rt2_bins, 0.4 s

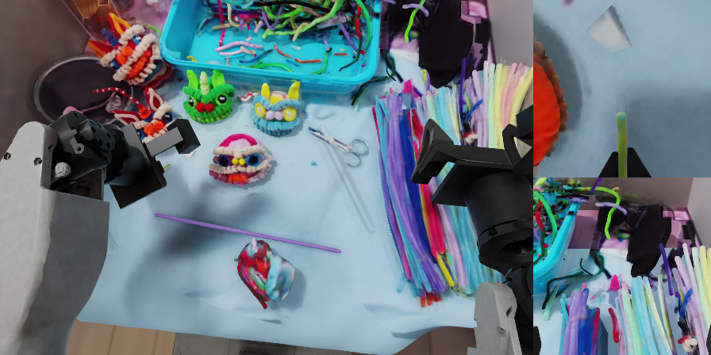R 448 -253 153, 93 -1 -36, -2 -100 -1, 89. L 409 185 17, 23 0 -97, -83 -53 -19, 5. Camera 253 -38 510, 31 6 -95, 9 -100 -4

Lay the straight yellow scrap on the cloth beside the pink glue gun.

0 128 128 128 128 128 128 3 127 128 127 128 128 128 252
